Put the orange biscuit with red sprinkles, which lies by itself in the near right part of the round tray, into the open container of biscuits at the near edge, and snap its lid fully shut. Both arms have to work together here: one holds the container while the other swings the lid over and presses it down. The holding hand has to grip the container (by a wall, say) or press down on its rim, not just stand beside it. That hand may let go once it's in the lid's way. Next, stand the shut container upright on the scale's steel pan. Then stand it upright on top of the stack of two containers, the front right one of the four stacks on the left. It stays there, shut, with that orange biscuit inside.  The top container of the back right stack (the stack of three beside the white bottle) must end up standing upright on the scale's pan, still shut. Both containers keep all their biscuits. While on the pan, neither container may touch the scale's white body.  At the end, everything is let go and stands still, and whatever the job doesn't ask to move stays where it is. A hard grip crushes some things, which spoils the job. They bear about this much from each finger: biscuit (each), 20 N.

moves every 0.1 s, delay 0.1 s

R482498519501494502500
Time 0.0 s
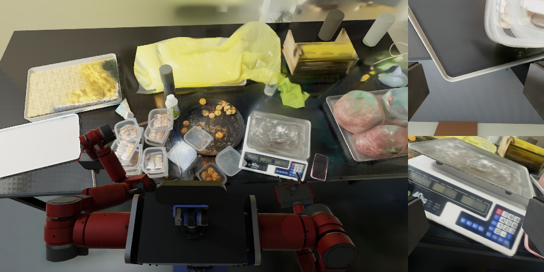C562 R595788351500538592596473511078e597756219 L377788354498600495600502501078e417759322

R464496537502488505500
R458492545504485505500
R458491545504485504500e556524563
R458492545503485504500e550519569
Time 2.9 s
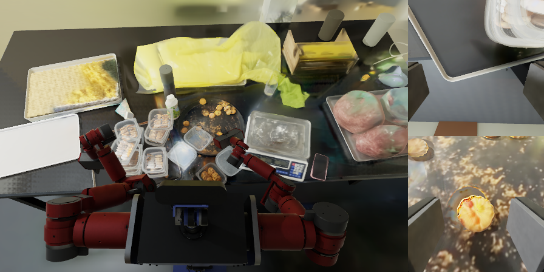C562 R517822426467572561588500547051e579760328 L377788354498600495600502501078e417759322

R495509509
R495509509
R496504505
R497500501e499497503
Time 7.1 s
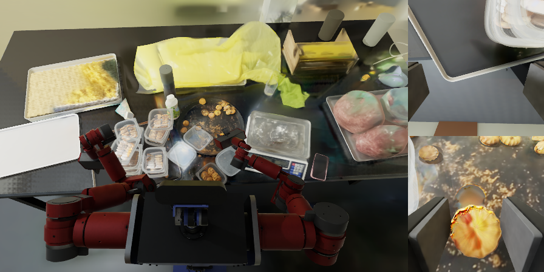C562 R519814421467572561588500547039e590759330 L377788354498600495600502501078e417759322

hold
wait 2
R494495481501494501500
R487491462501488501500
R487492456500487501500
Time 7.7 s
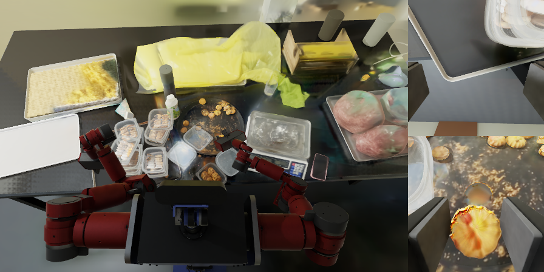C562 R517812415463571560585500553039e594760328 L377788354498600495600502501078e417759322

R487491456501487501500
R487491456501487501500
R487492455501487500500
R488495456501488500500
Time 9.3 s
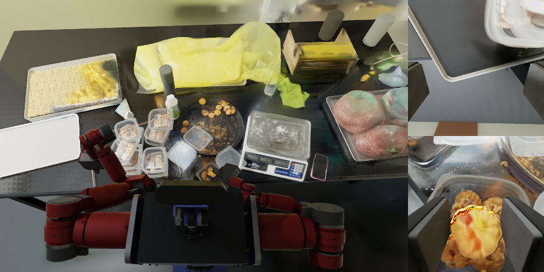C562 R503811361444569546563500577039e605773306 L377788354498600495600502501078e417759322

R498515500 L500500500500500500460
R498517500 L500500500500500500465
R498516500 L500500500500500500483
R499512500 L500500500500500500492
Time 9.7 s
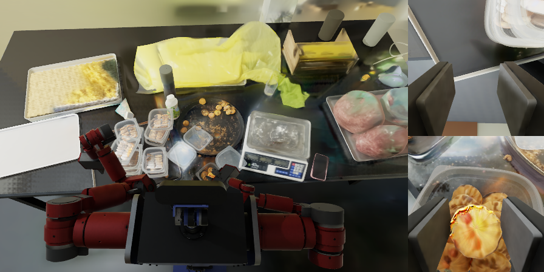C562 R502816361444569546563500577039e605774304 L377788354498600495600502501032e417759322

R500508500
R500503500500500500511 Le505496501
R500501500500500500511 Le505496501
R500500499500500500505
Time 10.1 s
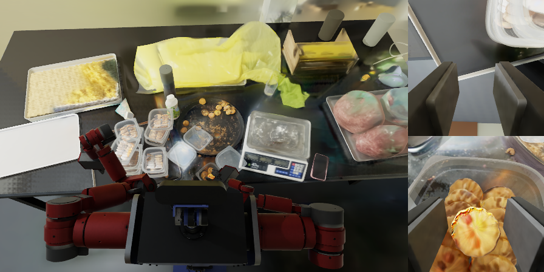C562 R502819361444569546563500577048e604774304 L376788354498600495600502501028e417758322

hold
hold
hold
R502490498 L490489509506501503500
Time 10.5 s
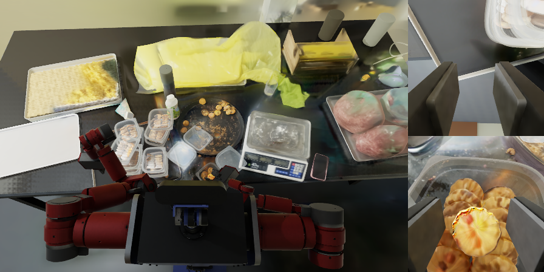C562 R502819361444569546563500577050e605774304 L377788354498600495600502501028e417758323

R504479497 L481477518512501506500
R507476497 L481473527510500505500
R509476496 L485472533506500503500
R516479495494504502490 L495470535504500502500
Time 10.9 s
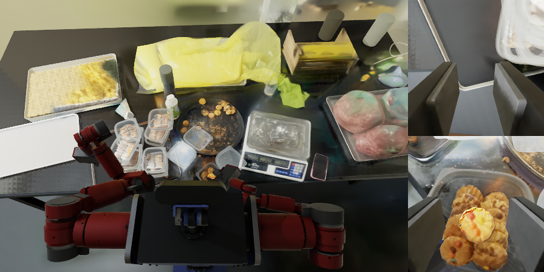C562 R504811359444570546563500577050e607773304 L370779362492599507600508500028e415755328

R522482495488508504490 L504469535504500501500
R526484496486509504486e509500494 L512468534504500500500
R528486496486510503489e509501492 L516468533503500500500
R528487495486510504485 L518468532503501500500
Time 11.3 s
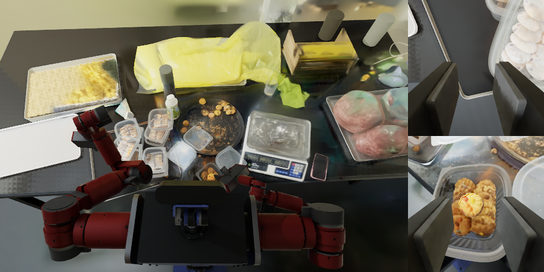C562 R514804357446575539571516568034e611772304 L373767377491599512600509501028e413745336

R529486495486509504488 L518468531503501499500
R518492498492505502495 L511481518
R505497501e499502496 L503494505
Re497503496
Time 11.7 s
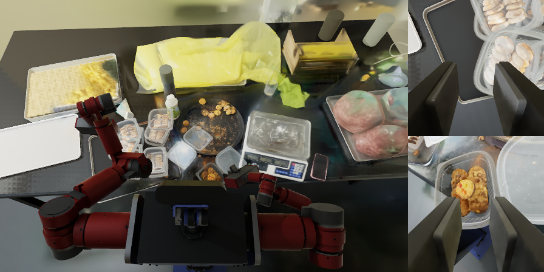C562 R523800355447578533577528557022e615771303 L378757386492599515600508501028e414736341

hold
hold
hold
L500500501e500500500
L501500503501499501500e500502499
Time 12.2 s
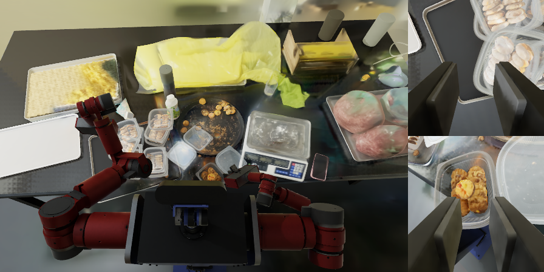C562 R523800355447578533577529557022e614772302 L378757386492599515600508501028e414736341

L503501505502498501500e500504498
L504503507502497501500e500506498
L506505509503496502500e499508497
L508506510503496502500e499510496
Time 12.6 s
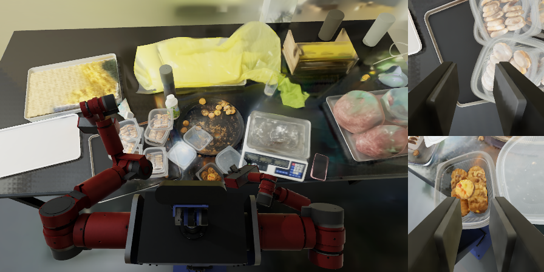C562 R523800355447578533577529557022e614772302 L380758389490598518599510505028e414738340

L511507511504495501500e499511495
L514508513505495501500e499512494
L517510513505495501500e499514493
L521511513505494500500e499515493
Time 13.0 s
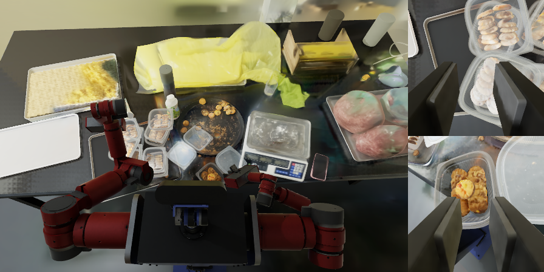C562 R523800355447578533577529557022e614772302 L385761394486596524598511514028e414742338

L525513512505494499500e499515492
L529515511505495498500e500516490
L533518509505495496500e500517489
L538520506505495495500e500517488
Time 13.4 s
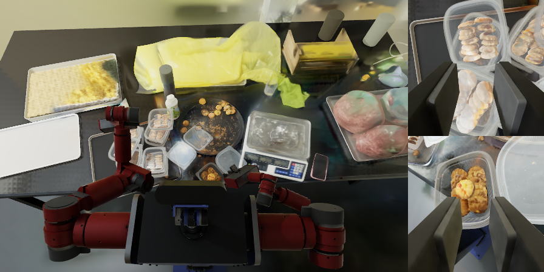C562 R523800355447578533577529557022e614772302 L397766400487594530597506524028e414749334

L542521503504496495500e500517487
L545523499503496493500e501517487
L548524494502496492500e501517486
L552526489500496491500e501516485
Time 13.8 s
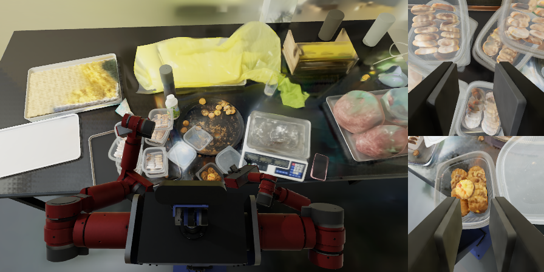C562 R523800355447578533577529557022e614772302 L416774401494593536595494532028e414756329

L553526484499496490500e501516484
L554526478498496490500e502516483
L554526473497496489500e502515482
L554526469496497489500e502515482
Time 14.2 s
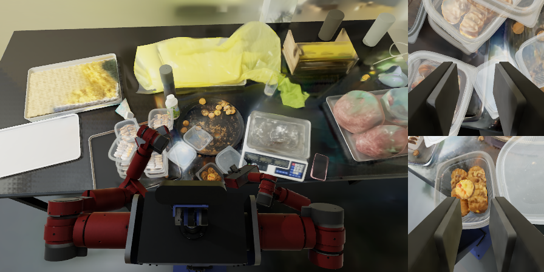C562 R523800355447578533577529557022e614772302 L439785394506594534590480539028e415762323

L552525465494497489500e502513482
L550522461493497489500e502512483
L547520459493496490500e502511483
L543518458492497491500e502510484
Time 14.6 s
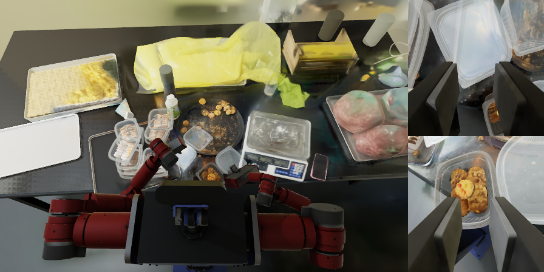C562 R523800355447578533577529557022e614772302 L461794379520594527583469546028e416767315

L539516458491497492500e502508485
L535513459491497493500e502507486
L531511461492498493500e502506487
L526509465493498494500e501506488
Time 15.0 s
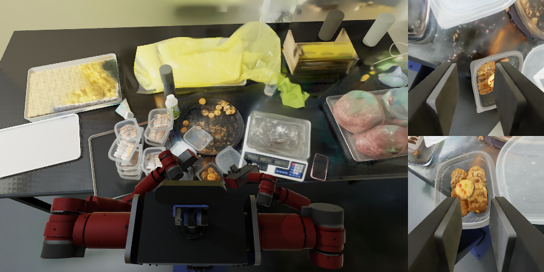C562 R523800355447578533577529557022e614772302 L478800362531594517576465555028e417771309

L521507469493498496500e502504490
L516505475495499497500e502503492
L512503482496499498500e501502494
L507502489e500501497
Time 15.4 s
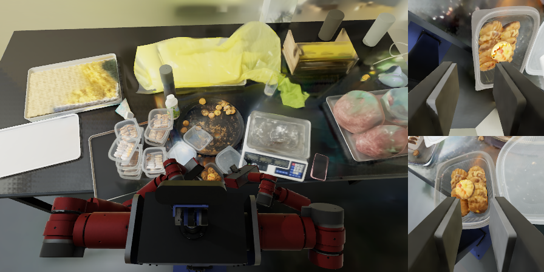C562 R523800355447578533577529557022e614772302 L486803350536593510572466560028e418772305

L502500496e500501499
hold
hold
hold
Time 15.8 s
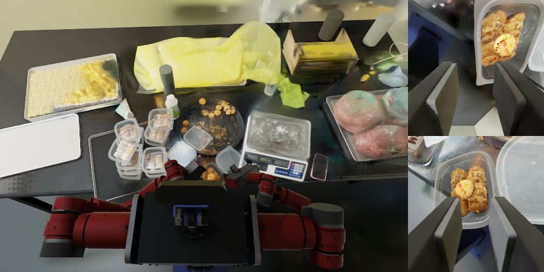C562 R523800355447578533577529557022e615772302 L487803348536593509572466560028e418773305

hold
R509500499496503501494 L505513501
R518501497491506502494 L511526502500501499500
R521502496489507503492 L510530502
R521502496490507503493e506502489 L509529502
R522502497490507502494e504503488 L507523502e506501491
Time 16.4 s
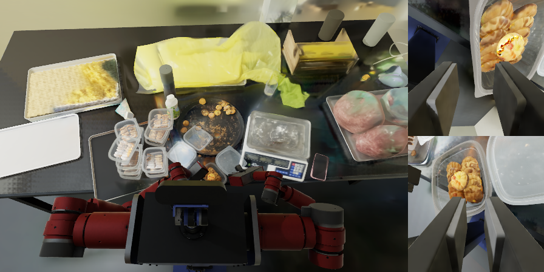C562 R529800354446580527580538547013e618771300 L492812349538592509572465560028e417773304

R520501496489507503500 L505518501e507500491
R520501497490507503492 L507515499
R522502497490507502494 L506515501
R513501498494504501500 L503509501500500500480
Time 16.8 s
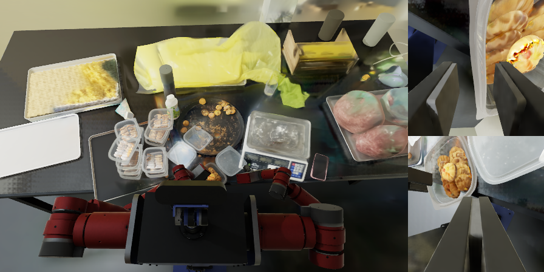C562 R538801352445581519582547532000e621771296 L494820350538592508572465560028e418773302

R504500500e498502497 L500502500500500500480
Re496503498 L500500500500500500494
hold
hold
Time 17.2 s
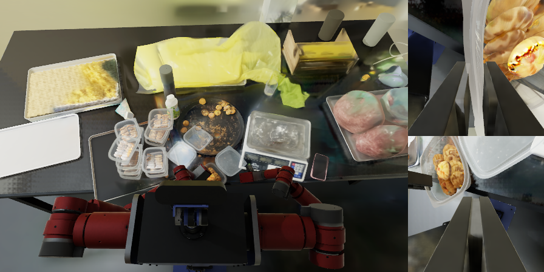C562 R540801352445582518583549528000e622771295 L495821350538592508572465560008e418773302

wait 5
R503500499498501500500 L497500504500509500500
R506500499497502501500 L493500509500517500500
R507500500497503501500 L490499514500518500500
R507501499497503500500 L490500514500518501500
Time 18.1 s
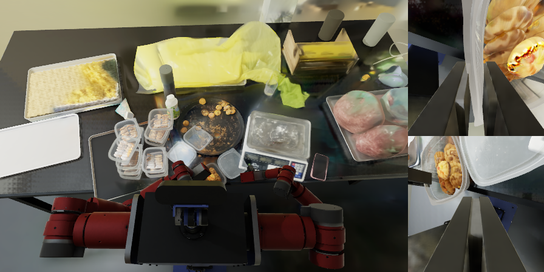C562 R542801351445582517583550526000e622771295 L493821351539592501581465547008e417772307

R506501499497502501500 L491500514501518501500
R507500499496502501500e497503496 L491499514501518500500
R508500499496502500500e496504496 L490499513500518500500
R505500499497502501500 L490500513501518501500
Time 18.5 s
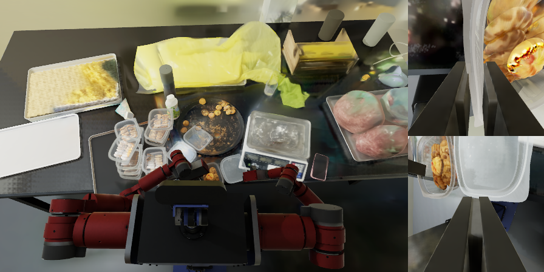C562 R545801351445582514583552520000e622771294 L490821356538592491591465522008e415767317

R506501499497503501500 L490500514501518501500
R507501498497503501500 L490499514500518500500
R507500499497502501500 L491499514500518500500
R507501499496502501500 L491499513501518501500
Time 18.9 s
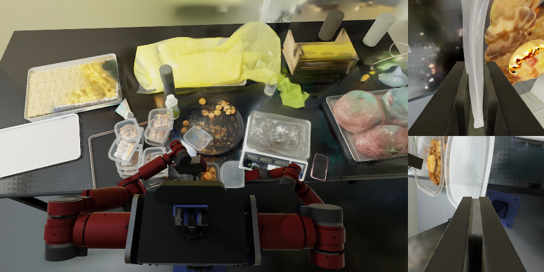C562 R547802350444582512583554515000e623772293 L486822361534592480594465495008e415758327

R507501499497502501500 L491498513501518501500
R507500499497502500500 L491499513500519500500
R504519498e494506488 L495498509500510500500
R501537498e491509478 L499497504
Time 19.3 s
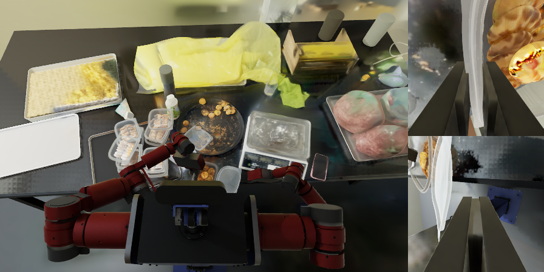C562 R550803350444582510583555511000e624772291 L482822365527592473589465471008e418747335

R498544494
R499544495 Le496497505
R485530500 Le496496505
R472516506 L497501501
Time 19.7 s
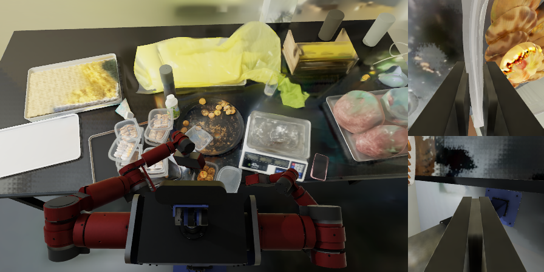C562 R549820349444582510583555510000e620774285 L483821366527592473589465471008e418745337

R469494509
R471478509
R478468508
R485463506
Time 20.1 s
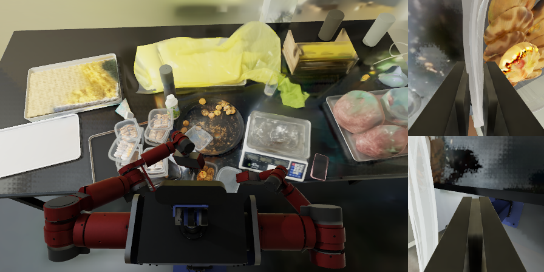C562 R538817352444583509583555510000e612776291 L482821366527592473589465471008e418745337

R484463507500503502500
R480465508499506504500
R474469509499506504500
R471473510499506504500e470501516
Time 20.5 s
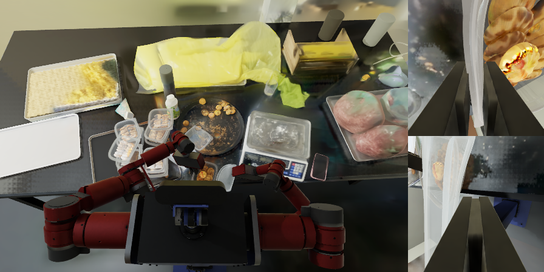C562 R530802355442581511582557504000e606776299 L482821366527592473589465471008e417745337

R467478511498506504500e467501513
R463483511498507504500
R462491512499505503500
R462498511499503503500
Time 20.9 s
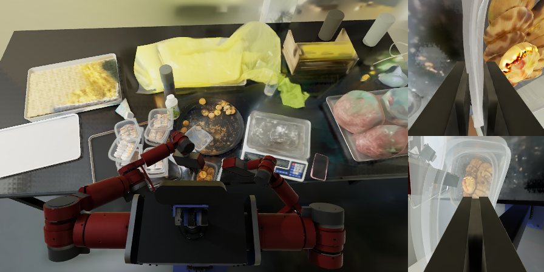C562 R516795360440578515579561494000e594776305 L482821366527592473589465471008e417745337

R462502511499503502500
R462504511499503502500
R478502506
R494500501
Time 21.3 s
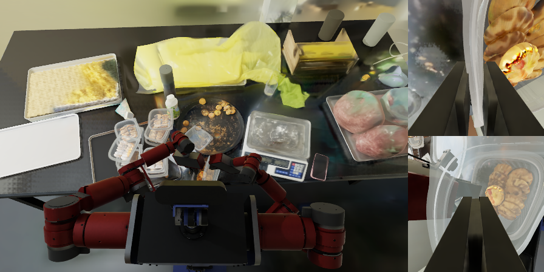C562 R502796364438577517576564490000e584775308 L482821366527592473589465471008e417745337

hold
hold
L500500500500500500523
L500500500500500500523
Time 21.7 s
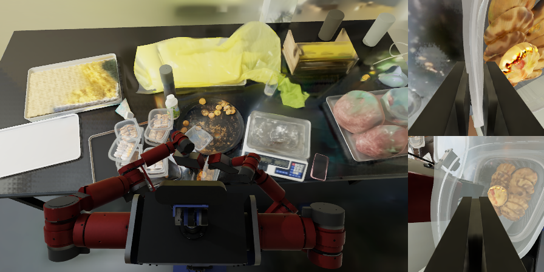C562 R501796364438577517576564490000e584774308 L482821366527592473589465471015e417745337

L500500500500500500509
hold
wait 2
R498502501 L496489502
R496503501 L491478503
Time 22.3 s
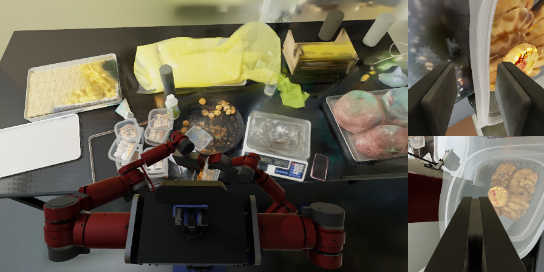C562 R501796365438577517576564490000e583774308 L482821366527592473589465471031e416745337

R495503501499501500500 L480472506
R495504502 L471470507
R495504502 L467470508
R495503501499501500500 L467470509
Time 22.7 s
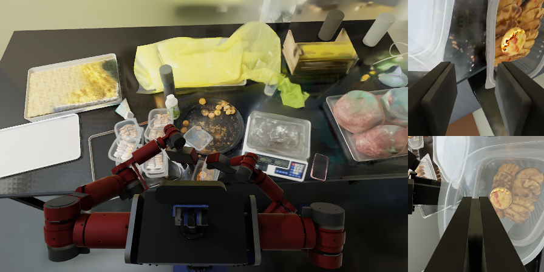C562 R499797365438577517576564488000e582774308 L473808368527592472589466470031e408748339

R488513503499505500500 L472472517510503503500
R482523506499507500500 L478474525520506505500
R483527503498507500500 L481475526523507505500
R487526502497508499500 L480475526523507505500
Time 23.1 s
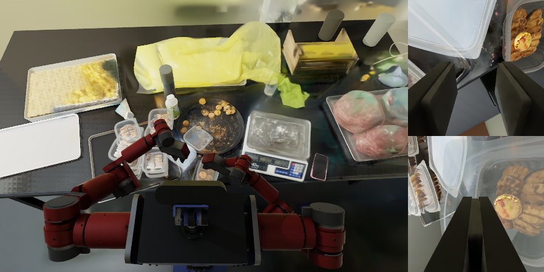C562 R494804368439577521575564482000e578775306 L462797376521597489588476460031e399748341

R491523500497506499500 L480475526522507505500
R493519500499503500500 L481475526522506506500e491504499
R496517500 L481475526523507506500e493507496
R497515500 L483475524522507505500
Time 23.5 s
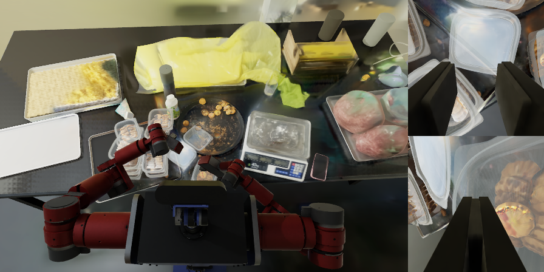C562 R490813369441578524573563475000e575775303 L453785387513597521585500447031e393748342

R499508500 L489486514512504503500
R500502499 L497497503e500503498
Le503504497
hold
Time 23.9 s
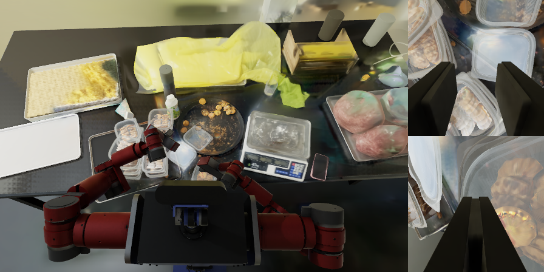C562 R489815369442578524573563474000e575775303 L450781392511593535582511444031e390749342

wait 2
R500501500
R500502500
R500502500
R500502500
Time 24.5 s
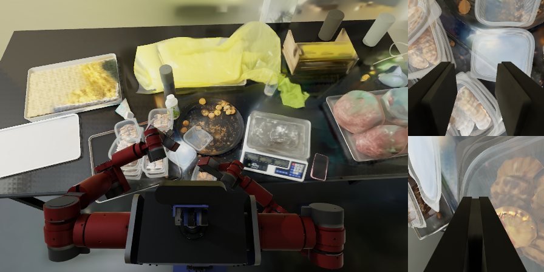C562 R489816368442578523573563474000e575775302 L450781392511593535582511444031e391750342

R500503500
R500503500
R500502500
R500502500
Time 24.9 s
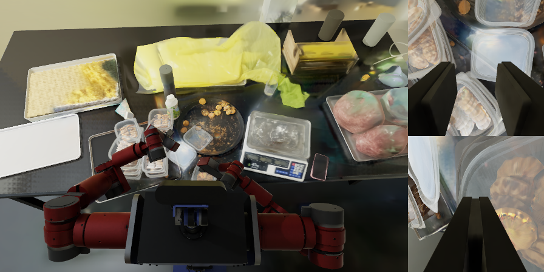C562 R489817369441578524573563475000e575775302 L450781392511593535582511444031e391750342

R500500500
hold
hold
hold
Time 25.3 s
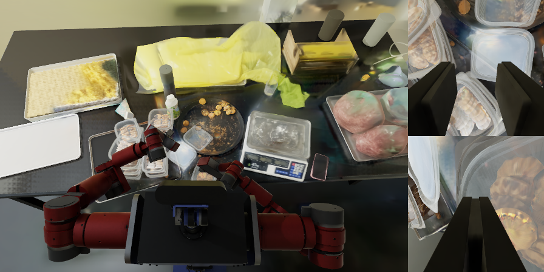C562 R489817369441577524573563475000e576776302 L450781392511593535582511444031e390750342

R507488496502498507514 L495493506505501501500
R515477491504496513509 L490487513511503503500
R522479489504496515509 L488486515513504503500e495509494
R522481488504495515507 L488486515513504503500e498513491
R524489486504500513510 L491487512512504502500
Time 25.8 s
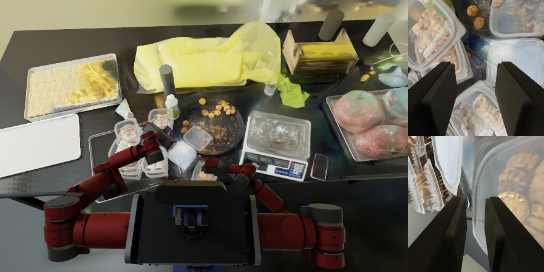C562 R494807364426563523561577483016e585779294 L446775398510587549579523443031e388751341

R524496484504505513507 L490486513512504503500
R525505478503508512508 L488486515512503504500e495510493
R527510477503511511506 L488486515513503504500e498514489
R526513475503511512507 L490487512512504502500
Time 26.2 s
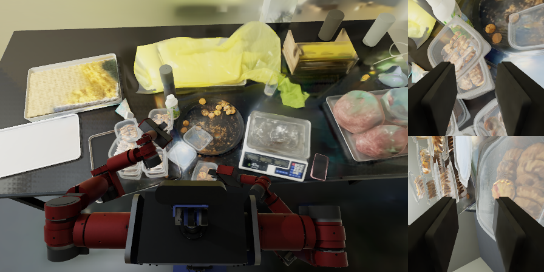C562 R504805358417545534543589486029e597781277 L441768404509576564574538444031e385754339

R525515474503510512506 L489487513512504503500
R520518477503511510505 L488487514512503503500e492511490
R514521480503511508500 L488486514512504503500e495515486
R505524484502511507500 L489488513512504503500
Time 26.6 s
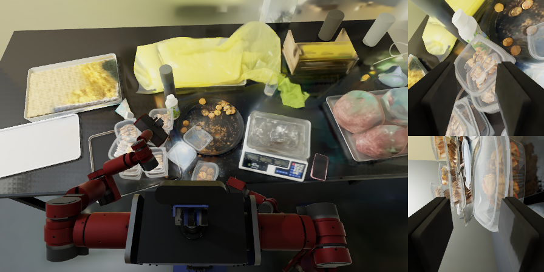C562 R512809349418527550524596487037e606777259 L437762410511563577569551448031e380758335

R499527488502511505500 L488487514512503503500
R499518493502505502500e531495539 L492493508507502502500e496507492
R504512495 L497500501e504507494
R501503499 L501502499
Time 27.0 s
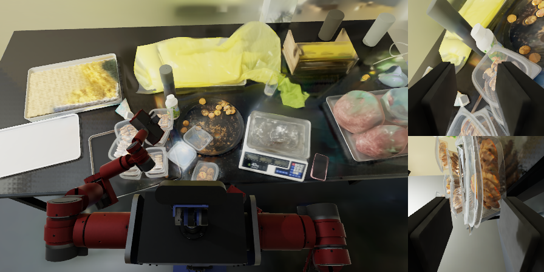C562 R513817346423520560516598487038e617775266 L433758414512553584565560453031e377761332

hold
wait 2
R493502506e487505496
R485504512e477509497
R481503514
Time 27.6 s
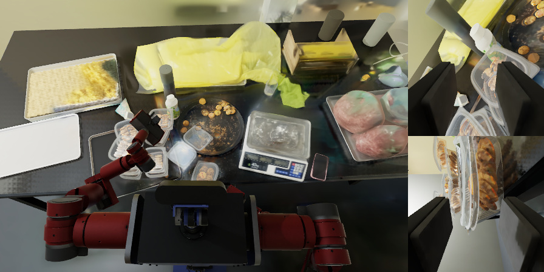C562 R511818347422521560517598488038e614776266 L434758414512553584565560453031e377762331

R481503514499500500500
R488501509500500500462
R496499504500500500462
R500500500500500500479
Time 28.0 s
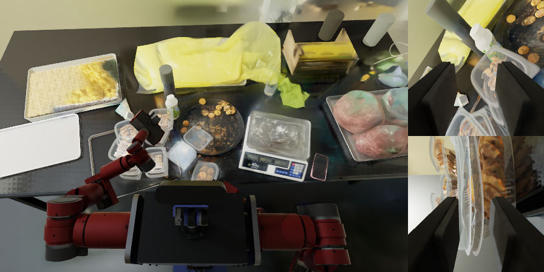C562 R505819351422521559517598487015e607778267 L434758414512553584565560453031e377762331

R500500500500500500493
R500501499500500500493
R500500500500500500494
hold
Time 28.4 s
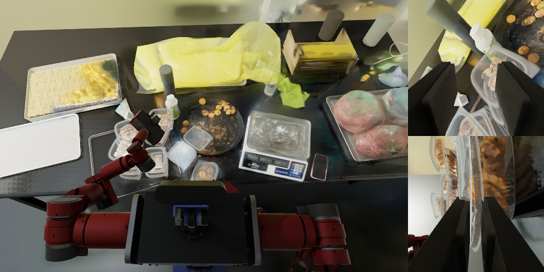C562 R505819351422521560517598488008e607779267 L434758414512553584565560453031e377762331

hold
hold
hold
R502479500501501501494
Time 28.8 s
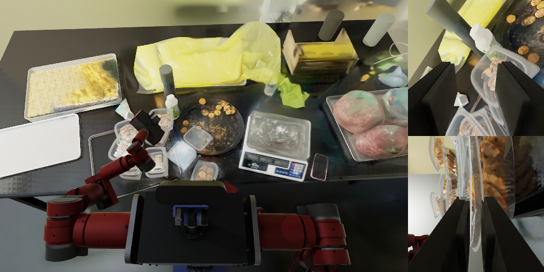C562 R505819351422521559517598488007e605778265 L434758414512553584565560453031e377762331

R503458501501503502494
R505449502501505504494
R506449503501505505495e475492468
R514453508502505504495e487494480
